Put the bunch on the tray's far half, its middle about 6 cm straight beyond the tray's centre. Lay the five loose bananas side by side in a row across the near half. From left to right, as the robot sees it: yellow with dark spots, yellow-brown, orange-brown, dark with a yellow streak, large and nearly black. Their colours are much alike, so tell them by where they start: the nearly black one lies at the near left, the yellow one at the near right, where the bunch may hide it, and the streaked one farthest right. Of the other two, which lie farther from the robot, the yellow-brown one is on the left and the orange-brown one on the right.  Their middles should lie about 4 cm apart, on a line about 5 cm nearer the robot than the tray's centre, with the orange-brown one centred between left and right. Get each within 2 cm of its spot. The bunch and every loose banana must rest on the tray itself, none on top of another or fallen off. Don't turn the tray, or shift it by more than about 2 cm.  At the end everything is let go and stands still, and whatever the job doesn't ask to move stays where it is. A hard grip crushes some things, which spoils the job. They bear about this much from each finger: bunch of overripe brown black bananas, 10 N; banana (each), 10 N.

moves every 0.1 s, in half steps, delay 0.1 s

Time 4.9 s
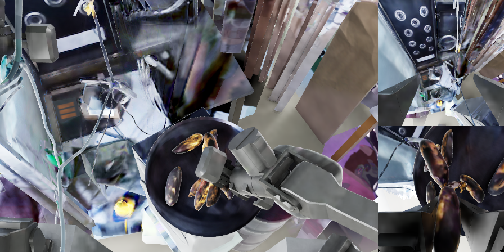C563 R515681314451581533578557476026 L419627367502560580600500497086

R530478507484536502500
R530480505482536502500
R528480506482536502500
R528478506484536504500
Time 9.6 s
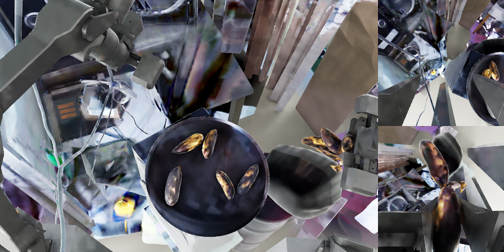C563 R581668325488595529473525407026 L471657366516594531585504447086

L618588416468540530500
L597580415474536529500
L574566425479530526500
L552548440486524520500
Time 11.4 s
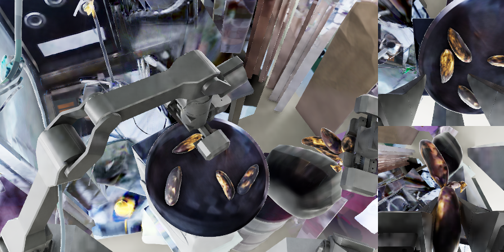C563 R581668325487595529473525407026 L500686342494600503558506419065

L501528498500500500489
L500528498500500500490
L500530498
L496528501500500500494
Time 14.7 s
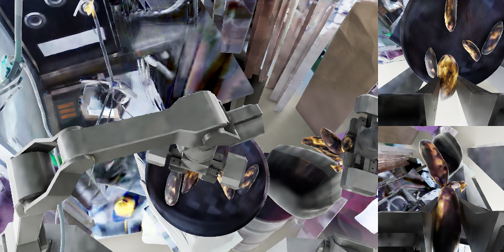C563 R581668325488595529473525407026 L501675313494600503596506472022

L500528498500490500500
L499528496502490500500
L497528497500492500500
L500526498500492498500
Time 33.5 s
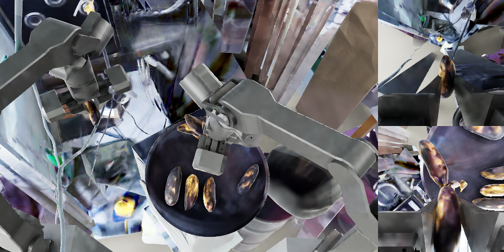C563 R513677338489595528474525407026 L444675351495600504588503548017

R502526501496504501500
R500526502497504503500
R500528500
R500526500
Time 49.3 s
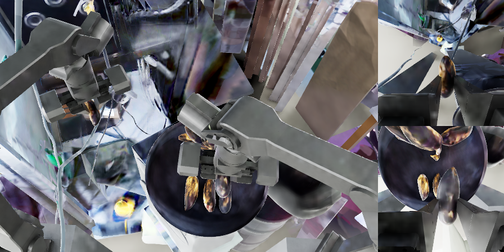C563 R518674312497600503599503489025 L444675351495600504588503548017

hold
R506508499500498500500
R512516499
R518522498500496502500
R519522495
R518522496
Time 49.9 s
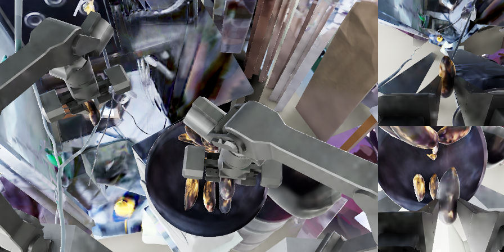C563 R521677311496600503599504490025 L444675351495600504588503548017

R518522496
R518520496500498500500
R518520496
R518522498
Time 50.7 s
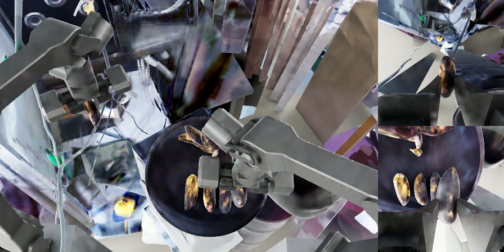C563 R528686310496600503600504492025 L444675351495600504588503548017

R516522498
R514526497500496500500
R512524497
R508526498
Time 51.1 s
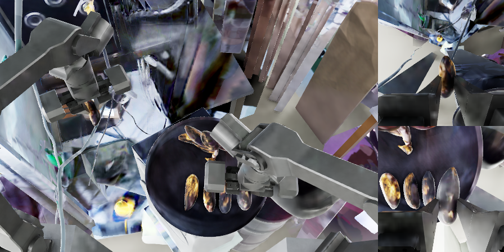C563 R531690309496600503600504494025 L444675351495600504588503548017

R502528500
R500528500
R500528498
R500528500
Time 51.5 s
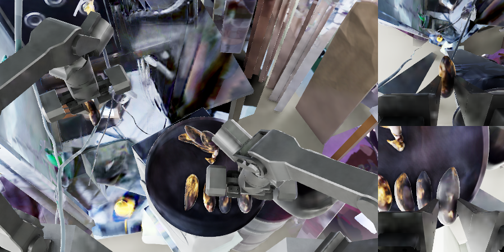C563 R532696309496600503600504494025 L444675351495600504588503548017

R500528500
R500522500
R500514498
R500506500500498500513
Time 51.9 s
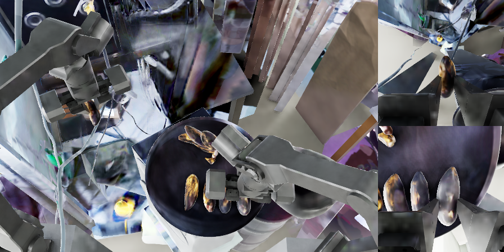C563 R532701309496600503600504494025 L444675351495600504588503548017

R500500500500498500513
R500496500500500500506
R498492500
R502466500
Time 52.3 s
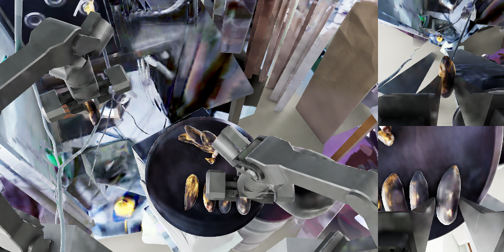C563 R532701309496600503600504495038 L444675351495600504588503548017

R508442498
R537428510
R565426521
R581430530
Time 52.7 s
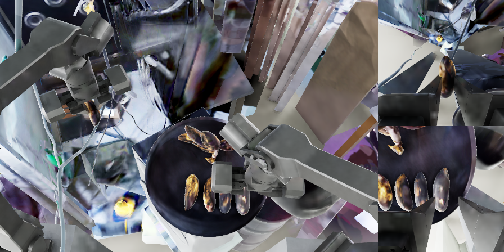C563 R536689310496600503600504494038 L444675351495600504588503548017

R586432531
R576442527
R563450524
R531474511
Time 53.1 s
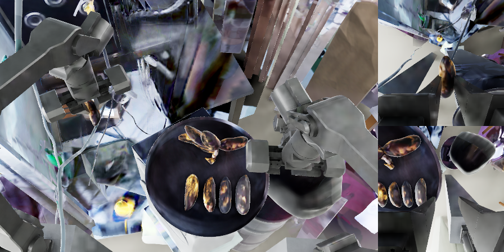C563 R552677317495600502600505495038 L444675351495600504588503548017

R511490504
hold
hold
hold
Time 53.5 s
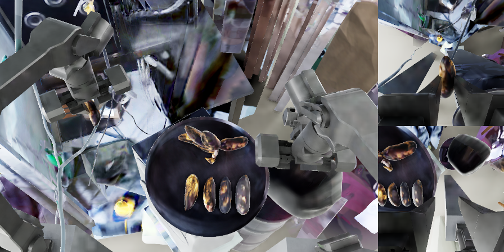C563 R555675317495600502600505495038 L444675351495600504588503548017

hold
R516502506
R552504518
R564504520
R537502510
R507500502
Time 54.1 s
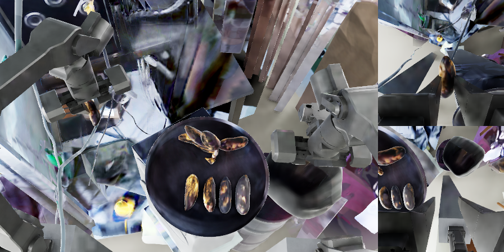C563 R564675320495600502600505495038 L444675351495600504588503548017

hold
hold
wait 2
L510502498500502500500
L536506487500510500500
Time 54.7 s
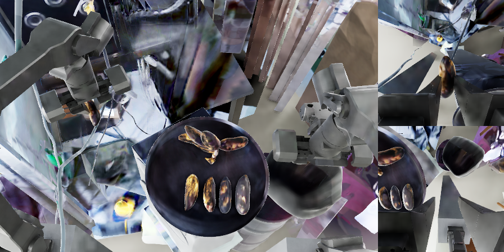C563 R564675320495600502600505495038 L444675351495600504588503548017

L565514472498518500500
L594520453498524500500
L610524435498530500500
L616528419498534500500
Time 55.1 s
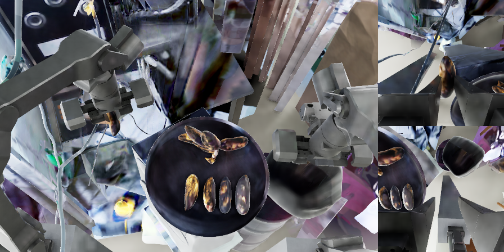C563 R564675320495600502600505495038 L459678344495600504594503535017

L613528405498536500500
L602528393497536503500
L585526393499532502500
L567522402499528502500
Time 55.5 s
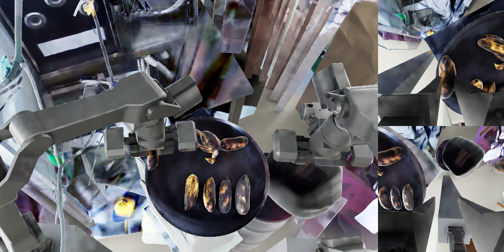C563 R564675320495600502600505495038 L481683325495600503599504510017

L545518423500522502500
L526512453500512502500
L510506481
hold
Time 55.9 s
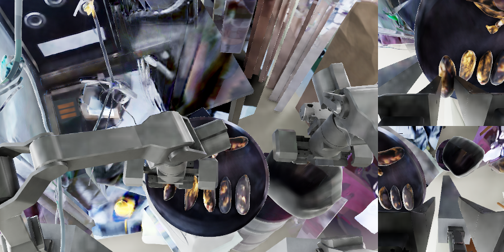C563 R564675320495600502600505495038 L489686311495600504600505497017

hold
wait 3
L500510500
L502520501
L500526500500498500500
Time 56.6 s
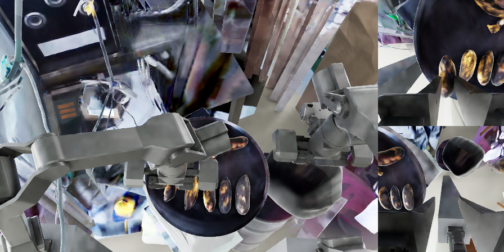C563 R564675320495600502600505495038 L489688311495600504600505498017

L500524500
L500524500
L502526500
L500526500
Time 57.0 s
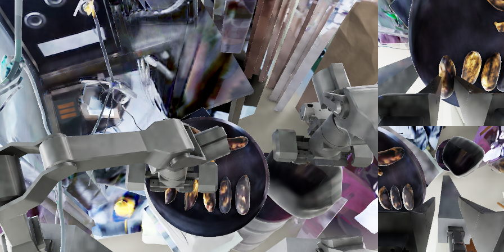C563 R564675320495600502600505495038 L489693311495600504600505499017

L500524500
L500524500
L500524502
L500518502
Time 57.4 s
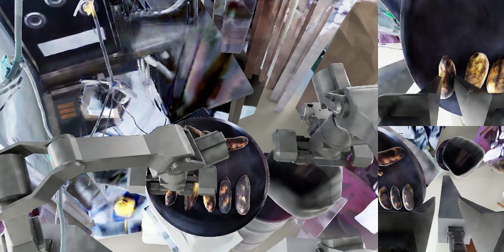C563 R564675320495600502600505495038 L489698311495600504600505499017

L500514500
L502506500500498500514
L500500500500498500514
L500496500500500500507
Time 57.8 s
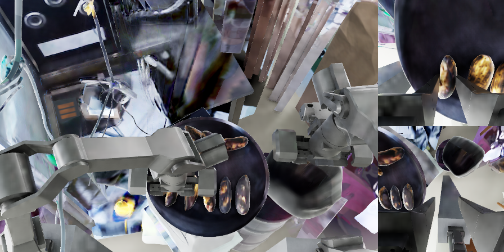C563 R564675320495600502600505495038 L489700311495600504600505499029

L500492500
L498466499500500498507
L493440498500500500507
L471418501500500500514
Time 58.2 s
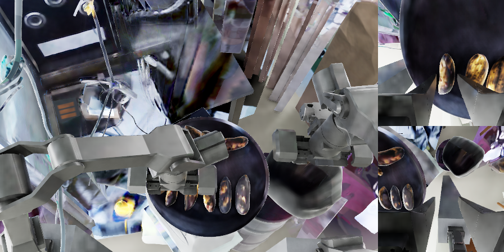C563 R564675320495600502600505495038 L489695311495600504600505500036

L450410504500500500510
L448420504500500500512
L455432502500500500506
L476464502500500498505
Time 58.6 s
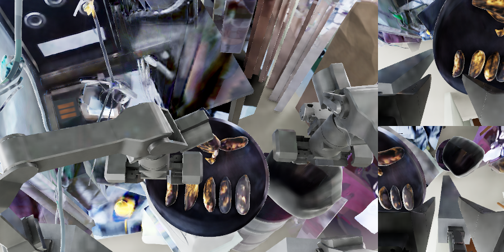C563 R564675320495600502600505495038 L480679312495600504600505500053

L492488502
hold
hold
hold
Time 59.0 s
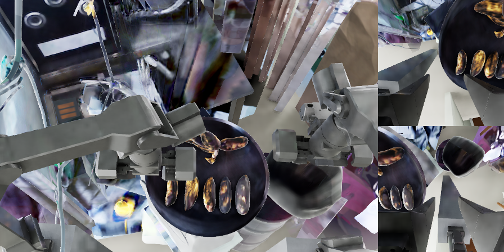C563 R564675320495600502600505495038 L478676312495600504600505500055

hold
hold
hold
hold
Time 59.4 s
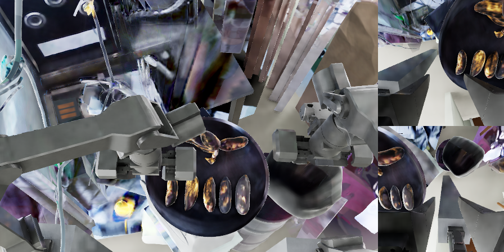C563 R564675320495600502600505495038 L478676312495600504600505500055

hold
hold
hold
hold
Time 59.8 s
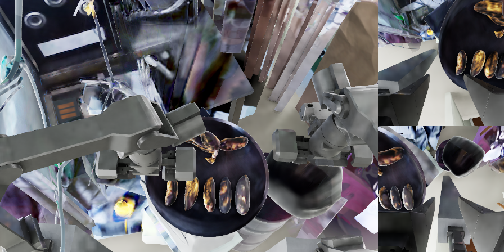C563 R564675320495600502600505495038 L478676312495600504600505500055

hold
hold
hold
hold
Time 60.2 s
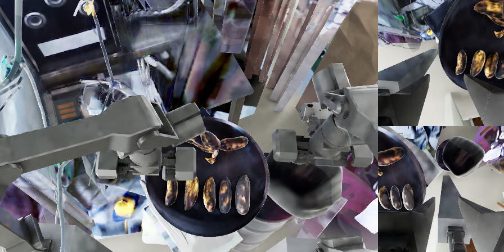C563 R564675320495600502600505495038 L478676312495600504600505500055

done
